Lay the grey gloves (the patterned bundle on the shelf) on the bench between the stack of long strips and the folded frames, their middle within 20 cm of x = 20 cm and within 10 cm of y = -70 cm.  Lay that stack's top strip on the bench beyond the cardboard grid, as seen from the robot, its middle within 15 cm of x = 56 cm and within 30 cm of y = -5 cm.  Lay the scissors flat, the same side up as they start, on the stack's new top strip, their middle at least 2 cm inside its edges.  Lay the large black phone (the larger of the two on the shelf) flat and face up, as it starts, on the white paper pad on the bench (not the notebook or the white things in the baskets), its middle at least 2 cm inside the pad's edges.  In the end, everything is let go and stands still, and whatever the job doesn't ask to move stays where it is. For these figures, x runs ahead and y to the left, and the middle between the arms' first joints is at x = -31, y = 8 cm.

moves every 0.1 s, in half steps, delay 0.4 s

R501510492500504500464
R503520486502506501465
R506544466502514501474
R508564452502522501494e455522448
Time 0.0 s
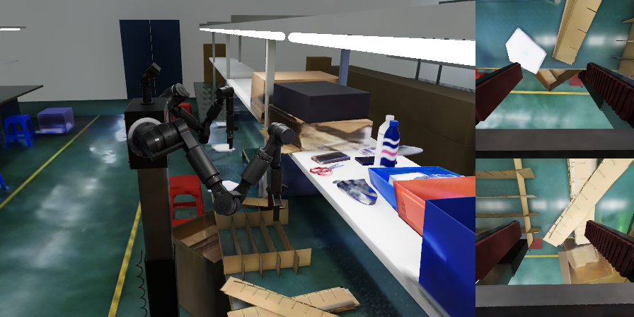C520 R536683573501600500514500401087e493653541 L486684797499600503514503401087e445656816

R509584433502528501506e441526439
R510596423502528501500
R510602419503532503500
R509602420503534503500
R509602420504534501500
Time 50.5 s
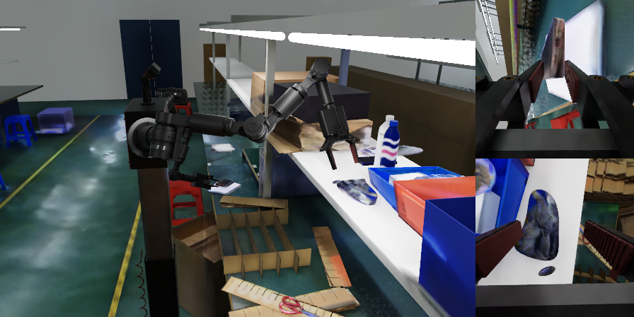C520 R599622553527588462406515469085e518589559 L464762826565543563482589459033e414662821

L471478468
L472456471
L470428470
L468410470
L476430477
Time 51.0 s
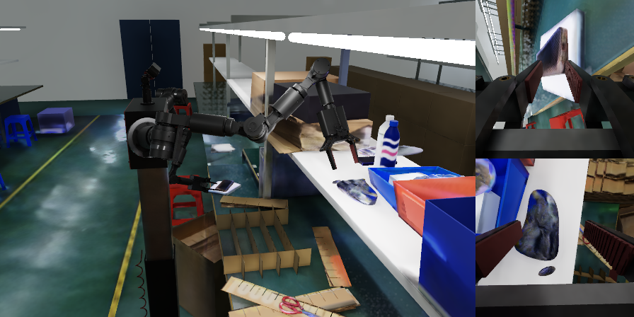C520 R599622553527588462406515469085e518589559 L459761819565542563482589459035e411665817

L484456486
L492480493
L496494499
hold
hold
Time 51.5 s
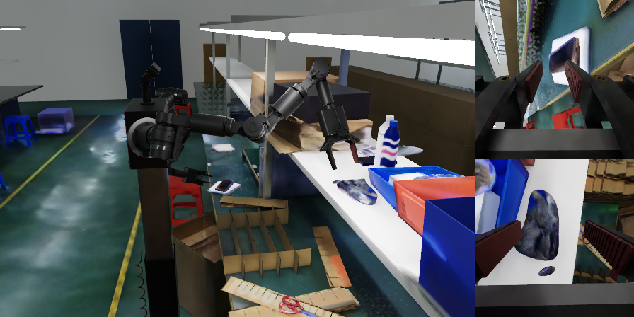C520 R599622553527588462406515469085e518589559 L452743812565542563483589458035e410663821

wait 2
R509508493
R519514483497498501500
R539530461493494502500
R555544445490492503500
R560550438490494503500
R560550438490494503500
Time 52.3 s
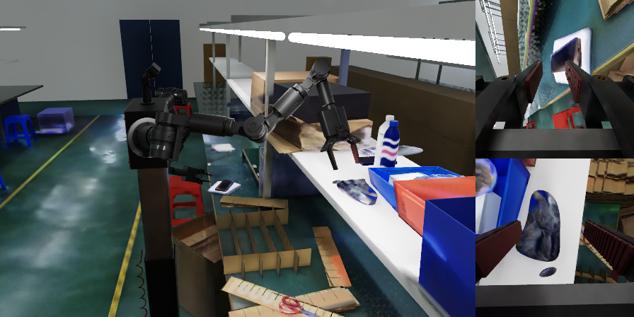C520 R601623551527588462406515468085e518589560 L452743812565542563483589458035e409663821

R544534454493494502500
R526522473
R513510488
R503502497
hold
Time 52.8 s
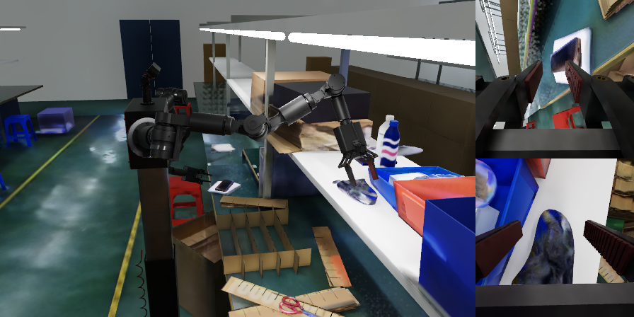C520 R616635537529585456409510461085e518587561 L452743812565542563483589458035e409663821

Re501508498
Re501510498
hold
hold
hold
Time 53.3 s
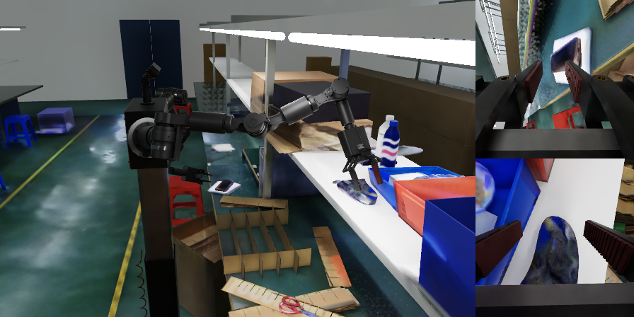C520 R617635536529585456409511460085e518586562 L452743812565542563483589458035e409663821

R499516497498500499500
R498530495
R496546492
R499550491498500499500
R498544493
R499536497
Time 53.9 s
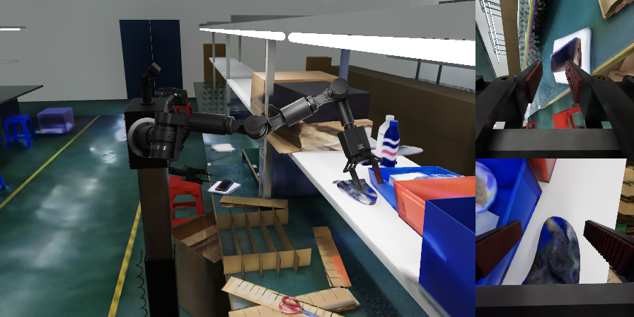C520 R617639536530585456409510459085e518591560 L452743812565542563483589458035e409663821

R497514501500500500495
R497496503500500500495
R496488505500500500495
R496490505500500500490
R499494504500500500490
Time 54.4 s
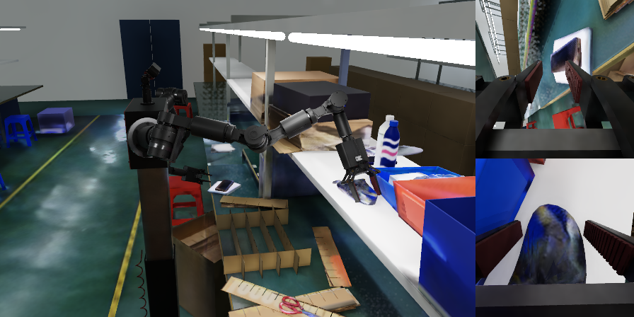C520 R617646535530584455409510459085e518598557 L452743812565542563483589458035e409663821

R500498500500500500490
R500498500500500500490
R500498500500500500495
R500500500500500500490
R500500500500500500490
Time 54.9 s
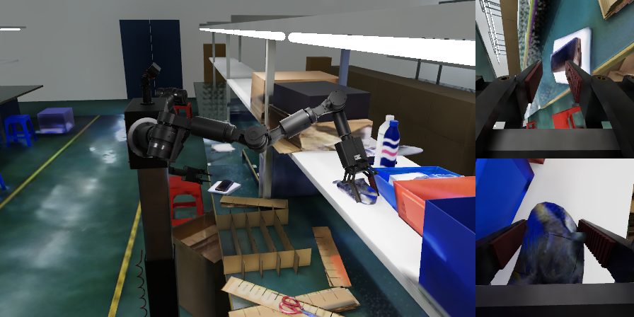C520 R616645536529584455409510460070e518598557 L452743812565542563483589458035e409663821

R500500500500500500495
R500500500500500500490
R500500500500500500495
R500500500500500500495
R496488499500500500495
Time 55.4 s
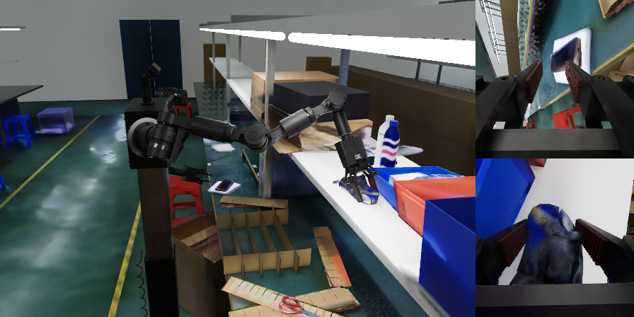C520 R617644536530584454409510460064e518598557 L452743812565542563483589458035e409663821

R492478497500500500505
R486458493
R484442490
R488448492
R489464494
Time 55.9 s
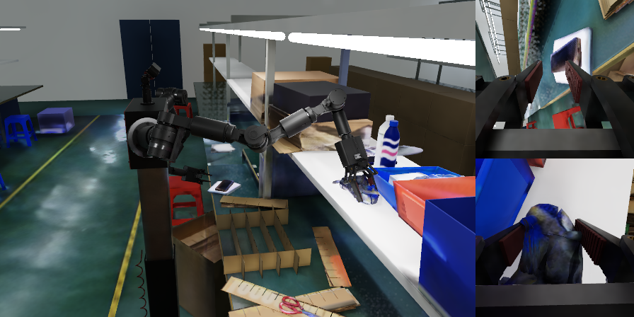C520 R615643536529584455409510460063e518597557 L452743812565542563483589458035e409663821

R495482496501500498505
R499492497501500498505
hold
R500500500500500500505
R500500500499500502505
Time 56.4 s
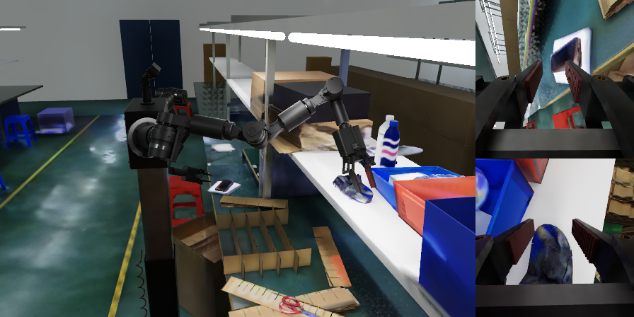C520 R613633535530584455409511460056e518593555 L452743812565542563483589458035e409663821

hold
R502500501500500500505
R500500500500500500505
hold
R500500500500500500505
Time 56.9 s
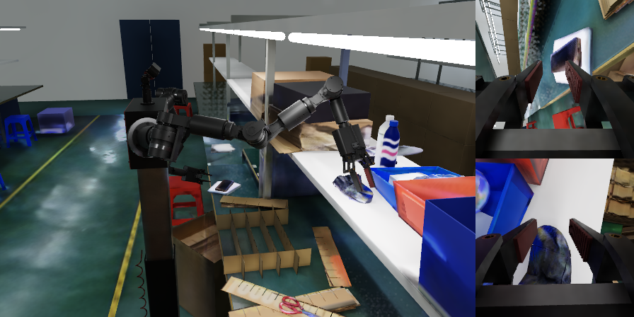C520 R612633534529585455409510460046e518593555 L452743812565542563483589458035e409663821

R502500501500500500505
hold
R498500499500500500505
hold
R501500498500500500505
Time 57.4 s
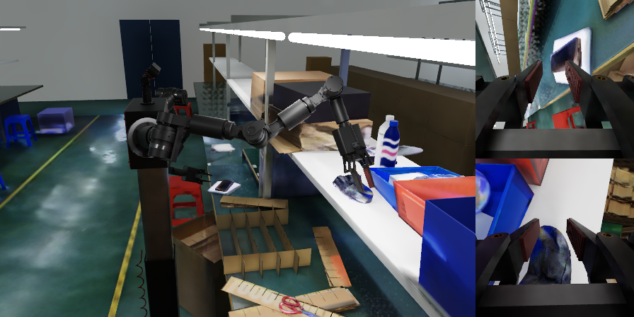C520 R612633534529585455409510460037e518593555 L452743812565542563483589458035e409663821

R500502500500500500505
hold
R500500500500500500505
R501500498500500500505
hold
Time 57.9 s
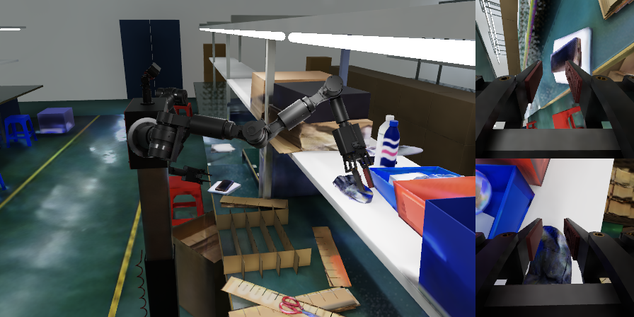C520 R612632534530584455409511460029e518593555 L452743812565542563483589458035e409663821

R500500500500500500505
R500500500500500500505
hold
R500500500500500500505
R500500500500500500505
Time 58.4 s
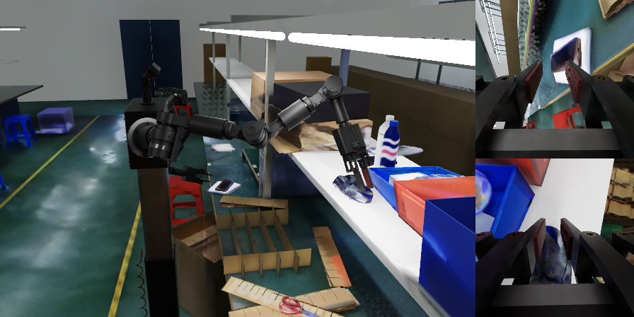C520 R612632534530584455409511460021e518593555 L452743812565542563483589458035e409663821

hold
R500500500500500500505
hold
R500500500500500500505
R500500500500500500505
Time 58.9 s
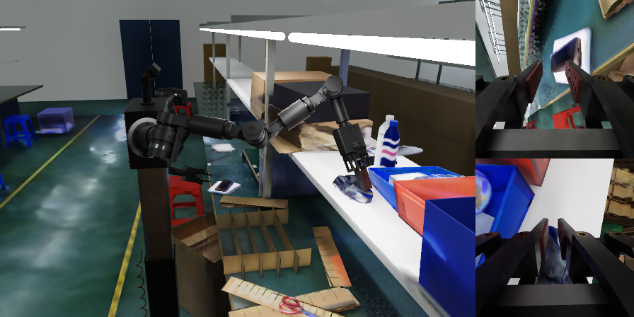C520 R612632534530584455409511460013e518593555 L452743812565542563483589458035e409663821

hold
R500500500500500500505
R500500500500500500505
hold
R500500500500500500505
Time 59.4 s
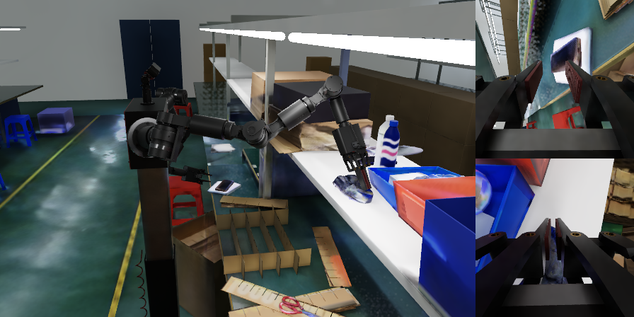C520 R612632534530584455409511460004e518593555 L452743812565542563483589458035e409663821

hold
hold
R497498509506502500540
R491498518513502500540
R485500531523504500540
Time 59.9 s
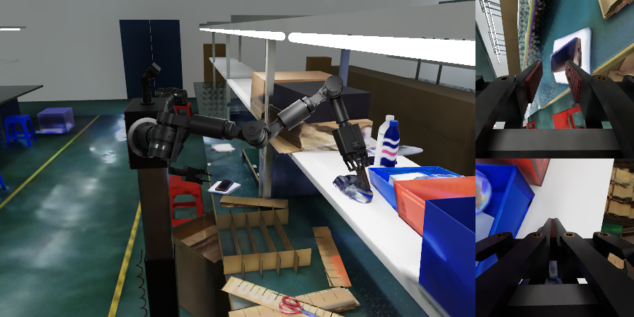C520 R612633534530585456409511460004e518593555 L452743812565542563483589458035e409663821

R482498540532506501540
R480496544535508502540
R482496545536508500533
R485496535528504499517
R489496524519502500506
R493500513508502501500
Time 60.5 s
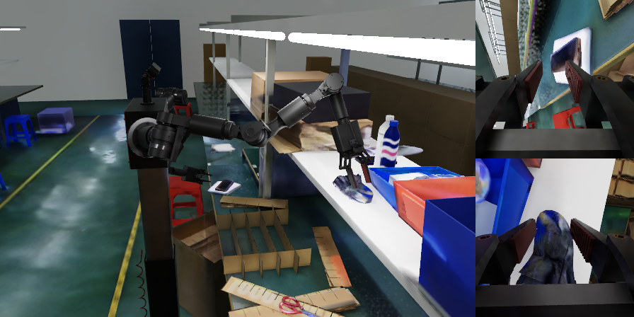C520 R609633543528592473407518466068e518591553 L452743812565542563483589458035e409663821

hold
hold
hold
hold
hold
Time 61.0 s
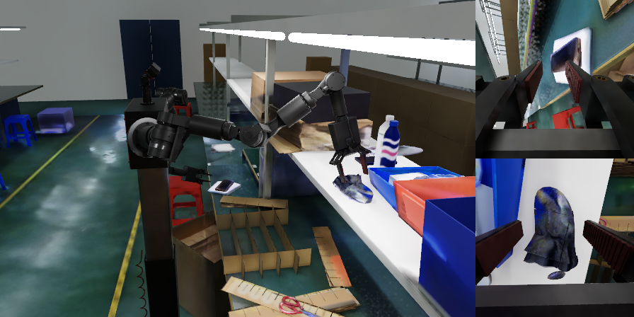C520 R607632548527595486407523472084e518592551 L452743812565542563483589458035e409663821

R505514493
R509530486
R510536484502500501500
R510538484
R506522489
R501508496
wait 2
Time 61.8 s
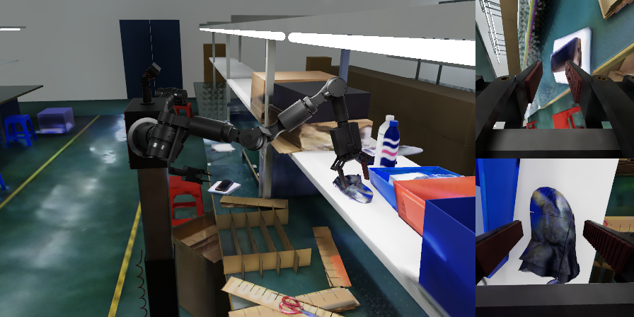C520 R608638546527595487407523473084e517594550 L452743812565542563483589458035e409663821

hold
R503502499
hold
R502504501
R500504500
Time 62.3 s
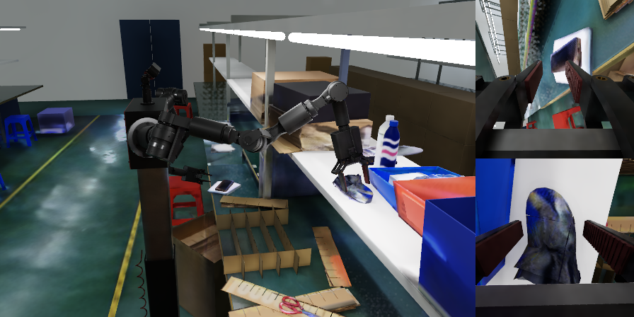C520 R608639545526596487406522473084e517595549 L452743812565542563483589458035e409663821

R501506498
R503506499
R503506499
R501504498
R501504498
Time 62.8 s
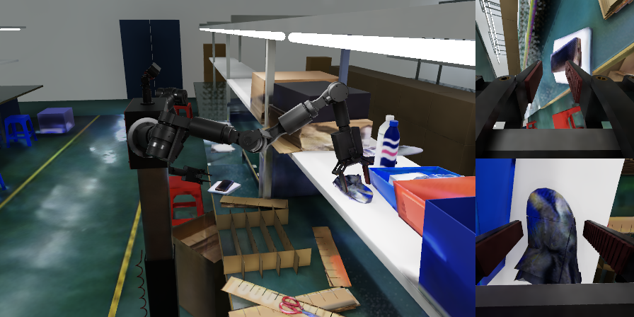C520 R608640545527596487406522473084e517595549 L452743812565542563483589458035e409663821

R502506501
R502506501
R501504498
R501504498
R502504501
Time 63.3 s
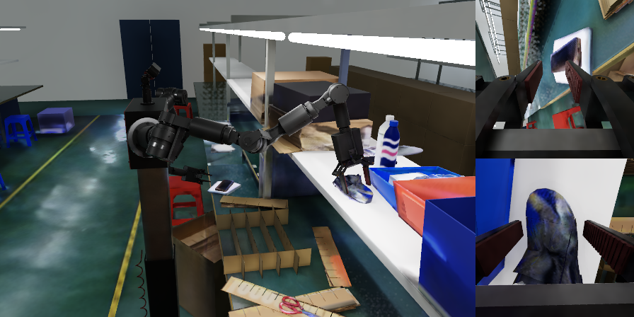C520 R609641545527595487406523473084e517596549 L452743812565542563483589458035e409663821

R502506501
R501504498
R501504498
R503504499
R502506501
